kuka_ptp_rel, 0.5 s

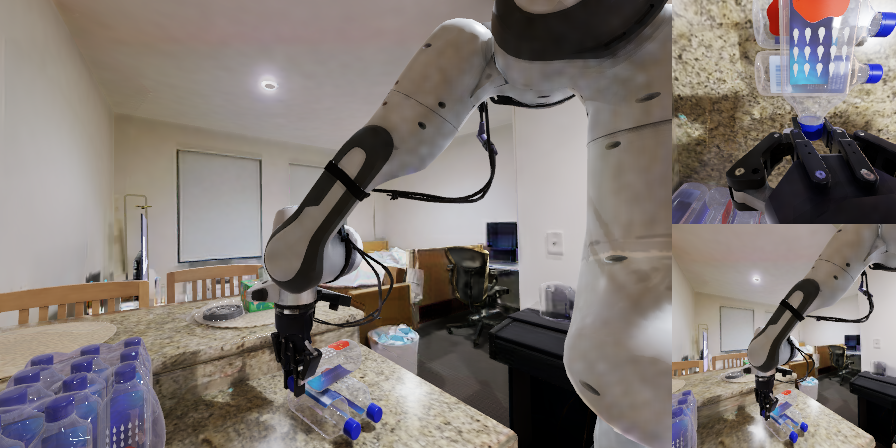R joints -11 -2 22 -141 -1 143 -78, 477 88 98, 6 -2 -100, -100 0 -6, 29. Camera 32 397 400, 72 -70 2, -70 -72 -2

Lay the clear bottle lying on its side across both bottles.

PTP_REL {A1 -0.01, A2 0.34, A3 0.04, A4 0.09, A5 -0.21, A6 0.23, A7 0.20}
GRIP(0.0)
